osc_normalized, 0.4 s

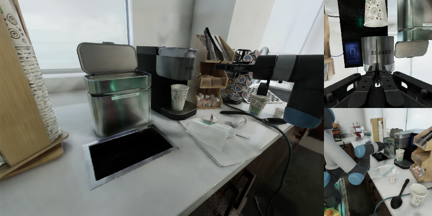R 553 13 271, 96 28 -9, -28 96 0, 3. Camera 264 484 324, 73 -53 -42, -57 -82 5

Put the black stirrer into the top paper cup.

[0.425, 0.095, -0.396, -0.011, 0.049, 0.002, 1.00]
